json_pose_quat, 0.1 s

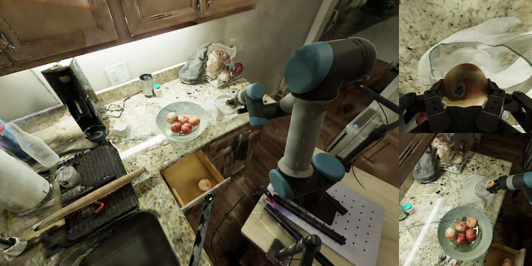R 532 -203 96, 52 -36 -77, 57 82 0, 59. Camera 153 578 832, 41 -49 -77, -77 -64 0
{"arm": {"position": [0.532, -0.203, 0.096], "rotation": [0.323, 0.279, 0.899, -0.101], "gripper": 0.059}}

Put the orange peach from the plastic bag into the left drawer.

{"arm": {"position": [0.531, -0.203, 0.098], "rotation": [0.325, 0.279, 0.898, -0.102]}}
